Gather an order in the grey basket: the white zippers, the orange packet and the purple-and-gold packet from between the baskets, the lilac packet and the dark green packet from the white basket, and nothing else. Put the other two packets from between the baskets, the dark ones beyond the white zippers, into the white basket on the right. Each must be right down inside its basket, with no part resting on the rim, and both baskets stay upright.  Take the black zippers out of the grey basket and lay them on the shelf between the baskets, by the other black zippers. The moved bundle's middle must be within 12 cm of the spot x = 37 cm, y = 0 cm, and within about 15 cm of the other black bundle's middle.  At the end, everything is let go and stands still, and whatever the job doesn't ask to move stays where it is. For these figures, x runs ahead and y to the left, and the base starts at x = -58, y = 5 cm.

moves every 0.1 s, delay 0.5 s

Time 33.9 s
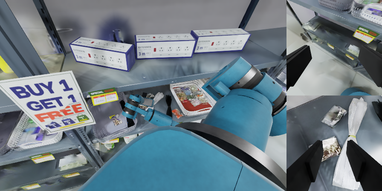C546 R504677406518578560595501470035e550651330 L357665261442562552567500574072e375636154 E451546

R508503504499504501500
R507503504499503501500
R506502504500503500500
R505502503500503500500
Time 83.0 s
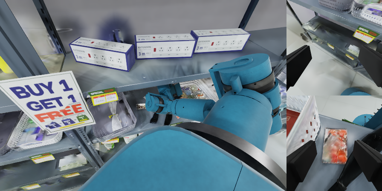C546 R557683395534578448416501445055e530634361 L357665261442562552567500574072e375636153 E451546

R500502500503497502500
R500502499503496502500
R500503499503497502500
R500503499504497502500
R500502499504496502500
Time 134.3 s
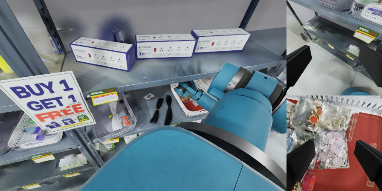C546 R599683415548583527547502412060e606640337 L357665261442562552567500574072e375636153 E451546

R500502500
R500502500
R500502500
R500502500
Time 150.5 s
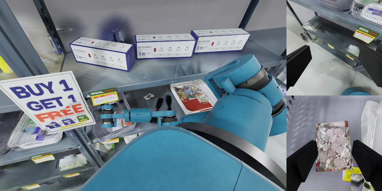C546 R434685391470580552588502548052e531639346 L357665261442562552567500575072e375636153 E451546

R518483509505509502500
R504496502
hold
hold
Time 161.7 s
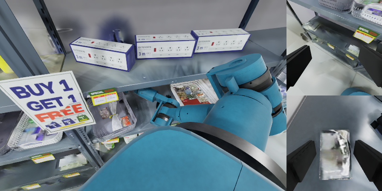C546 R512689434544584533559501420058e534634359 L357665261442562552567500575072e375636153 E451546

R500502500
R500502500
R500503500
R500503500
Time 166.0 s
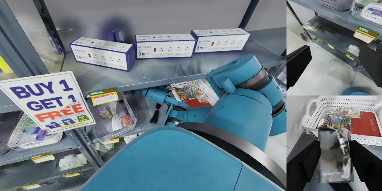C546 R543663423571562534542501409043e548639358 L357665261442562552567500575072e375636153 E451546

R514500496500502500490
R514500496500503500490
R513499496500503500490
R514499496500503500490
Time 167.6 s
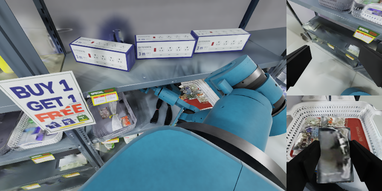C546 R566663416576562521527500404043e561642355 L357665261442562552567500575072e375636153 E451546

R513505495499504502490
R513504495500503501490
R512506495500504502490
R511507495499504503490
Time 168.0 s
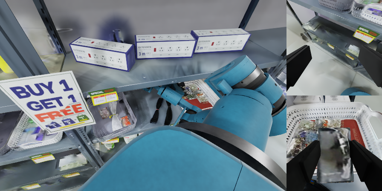C546 R573663415577562516520501402043e564643354 L357665261442562552567500575072e375636153 E451546

R511507496499504503490
R511507496500504502490
R511508496500504503490
R510509495499504504490
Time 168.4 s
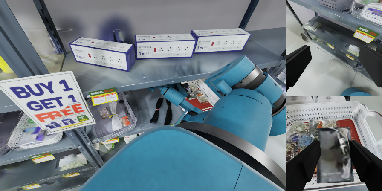C546 R577666412575565512515500401043e566644352 L357665261442562552567500575072e375636153 E451546

R510509495499504503490e500504493
R510509496500504503490e499504493
R508511496500504504490
R508511496499503504490
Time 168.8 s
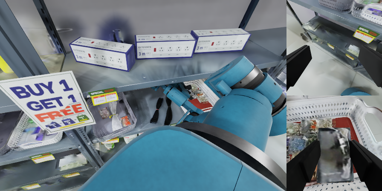C546 R582669411573568507510500400043e568645351 L357665261442562552567500575072e375636153 E451546

R508510495499503504490
R508510495500504504490
R508511496500504504490
R507512496500503504490
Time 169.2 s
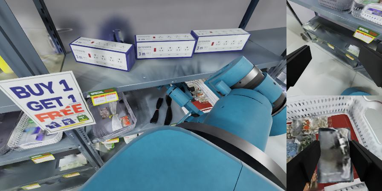C546 R586673409570572503504500400043e570646349 L357665261442562552567500575072e375636153 E451546

R507512496500503505490
R507511496500504505490
R507511496500504504490
R506512497500503504490
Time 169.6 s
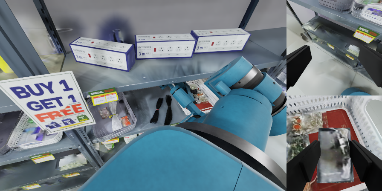C546 R590678408565576499499499400043e571647347 L357665261442562552567500575072e375636153 E451546

R506512497500503505490
R506511496500503504490
R503506498500502502518
R501502499500501501518
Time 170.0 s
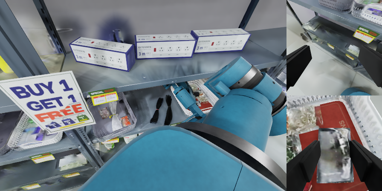C546 R592683406560580496494499400043e573648345 L357665261442562552567500575072e375636153 E451546

R500500500500500500511
hold
hold
hold
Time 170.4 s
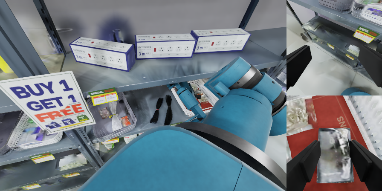C546 R594687405555583494491499400049e575648343 L357665261442562552567500575072e375636153 E451546

R500491505500497498500
R501482511500494497500
R502478518501491496500
R502476523502489495500
R501486514501494497500
R500496504
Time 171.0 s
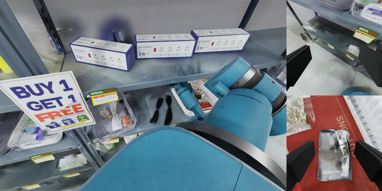C546 R594687405555583494492499400060e575648343 L357665261442562552567500575072e375636153 E451546

hold
hold
hold
R501499505500497499495
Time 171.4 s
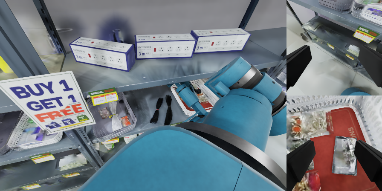C546 R595678412560580503504500400060e577646347 L357665261442562552567500575072e375636153 E451546

R502499511500495499495
R501499508500497499500
R501500507500497500494
R501503509500496501494
R502503510500496500500
R501502509500496500500
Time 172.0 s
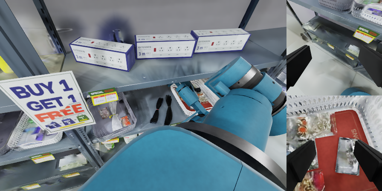C546 R595678415561579505508500400056e577646348 L357665261442562552567500575072e375636153 E451546

R501502508500496500500
R501502507500497500500
R501501506500497500500
R501501506500497501500
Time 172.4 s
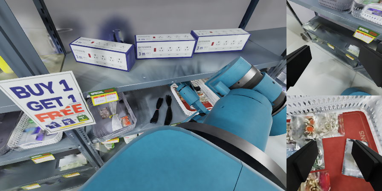C546 R595678418560579508513500401051e579645349 L357665261442562552567500575072e375636153 E451546

R501501506500497501500
R501501505500497500500
R501501504500497500500
R501501504
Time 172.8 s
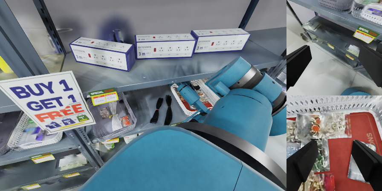C546 R595679421560579511517500401051e580645349 L357665261442562552567500575072e375636153 E451546

R501500504500498501500
R500500503
R500500503500498500500
R500500503
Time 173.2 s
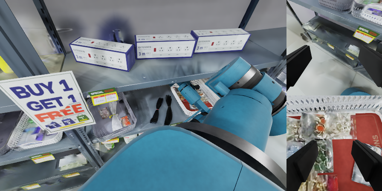C546 R596680424558580514522501402051e581644350 L357665261442562552567500575072e375636153 E451546

R501500502500498500500
R500501502
R500501502
R500500503500499500500
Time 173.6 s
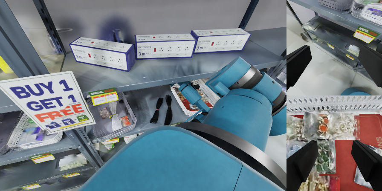C546 R596680425557580515525501403051e582644350 L357665261442562552567500575072e375636153 E451546

R501500503500498500500
hold
R500500502500499501500
R500500502
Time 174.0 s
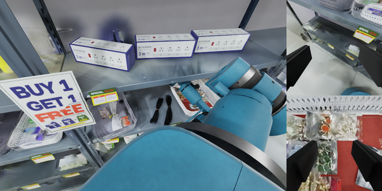C546 R596680426557580516526501404051e583644350 L357665261442562552567500575072e375636153 E451546

R501500502500498500500
R501501502
hold
hold
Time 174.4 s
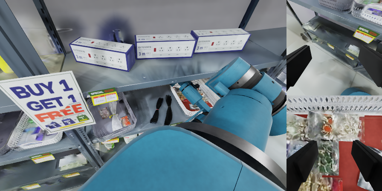C546 R596680427557581518528501404051e583644350 L357665261442562552567500575072e375636153 E451546

hold
hold
R499500501499500500460
R499501502499500500460
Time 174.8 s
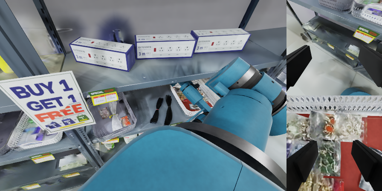C546 R596681428556581519530502405051e584644350 L357665261442562552567500575072e375636153 E451546

R499501502500500500471
R499502501500500500486
R499502501500500500495
R500502501
R500502502
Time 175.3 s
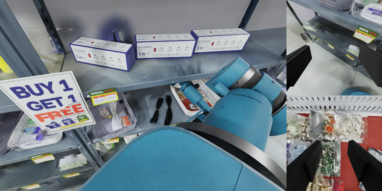C546 R596681428556581518530501405031e584643350 L357665261442562552567500575072e375636153 E451546

R499501501
R499501501
R499502501
R499502501
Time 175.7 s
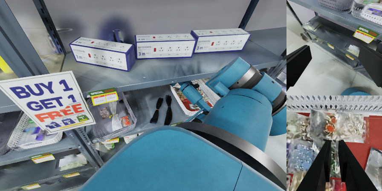C546 R596682428556581518531501405010e583643350 L357665261442562552567500575072e375636153 E451546

R499502502
R500502502
R500501501
R499501501
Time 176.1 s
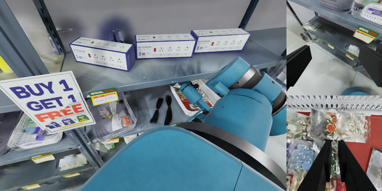C546 R596682429556581518531501405010e583643350 L357665261442562552567500575072e375636153 E451546

R499502501
R499502501
R499502501
R499502502
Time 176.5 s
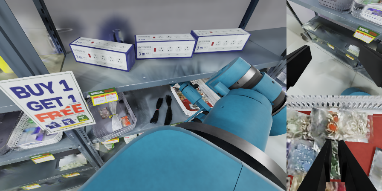C546 R596683430556581518531501405010e583643351 L357665261442562552567500575072e375636153 E451546

R499502502
hold
R499501501
R499502502
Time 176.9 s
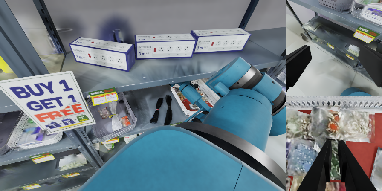C546 R596684430556581518531501405010e583643351 L357665261442562552567500575072e375636153 E451546

R500502501
R500502500
R500502500
R500502500
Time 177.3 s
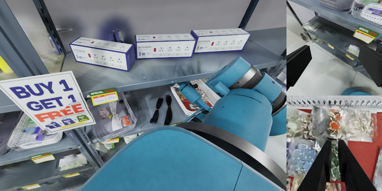C546 R596684431556581518531501405010e582643351 L357665261442562552567500575072e375636153 E451546

R500502500
R499503500
R499503500
R500502500
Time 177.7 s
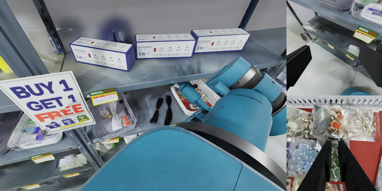C546 R595685431556581519531501405010e582643351 L357665261442562552567500575072e375636153 E451546

R500502500
R500503500
R500503499
R500500500
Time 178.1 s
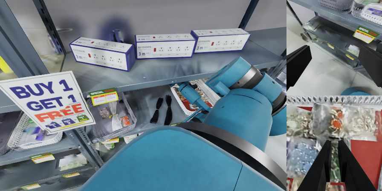C546 R595686432556581519531501405010e582643351 L357665261442562552567500575072e375636153 E451546

R500500500
R500500500
R500499500
R500498500
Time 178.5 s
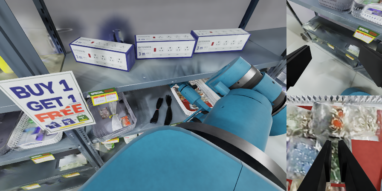C546 R595687432556580519531501405010e582643351 L357665261442562552567500575072e375636153 E451546

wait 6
R500499498
R500500497
R501501498
R502501498
R502501498
R501501498
R501500497
R500499497
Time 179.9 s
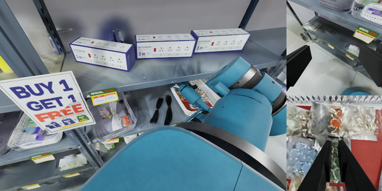C546 R596686431556581519530501405009e582643351 L357665261442562552567500575072e375636153 E451546

R500500498
R501500498
R501500498
R501500498
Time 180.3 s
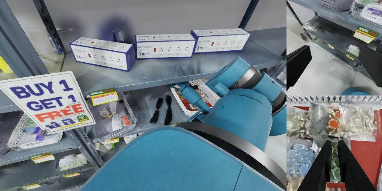C546 R596686430556581519530501405009e583644350 L357665261442562552567500575072e375636153 E451546

R500500497
R500500497
hold
hold
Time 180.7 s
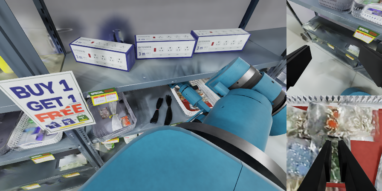C546 R596686430556581519531501405009e583644349 L357665261442562552567500575072e375636153 E451546

hold
hold
hold
hold
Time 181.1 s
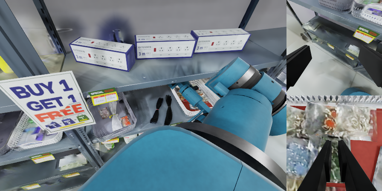C546 R596686429556581519531501405009e584644349 L357665261442562552567500575072e375636153 E451546

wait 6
R502487499500503500540
R503475499500506501540
R501483501501504501529
R500495502501501500513
hold
hold
R500500500
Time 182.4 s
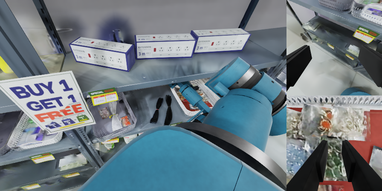C546 R597684427556581516527500404029e583644349 L357665261442562552567500575072e375636153 E451546

R500501499
R499502499500500501500
R500502499
R500502500
R500502500
R500502499499500501500
R500502499
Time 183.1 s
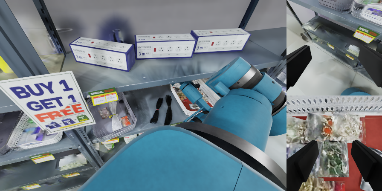C546 R597681428556581516525501403050e583643351 L357665261442562552567500575072e375636153 E451546

R500502499
R499502499
R499503499500501501500
R500502500
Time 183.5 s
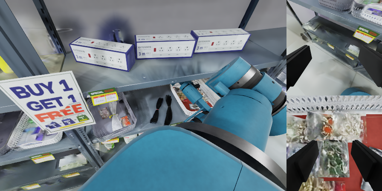C546 R597682427555582516525501403050e583643351 L357665261442562552567500575072e375636153 E451546

R500502500
R500502499
R500502499
R499502499500500501500
